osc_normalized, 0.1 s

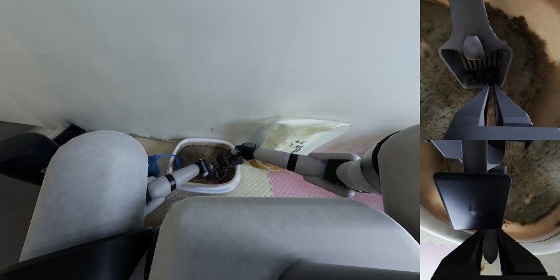R 461 -84 122, 6 5 -100, 96 28 7, 21. L 420 20 38, 10 -34 -93, -97 -25 -1, 9. Base. Camera 64 59 753, 69 -1 -72, 0 -100 1

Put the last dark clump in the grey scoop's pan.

[0.000, 0.000, 0.000, 0.000, 0.000, 0.000, 1.00, -0.011, -0.015, -0.006, -0.033, -0.002, -0.009, 0.82, 0.000, 0.000, 0.000]
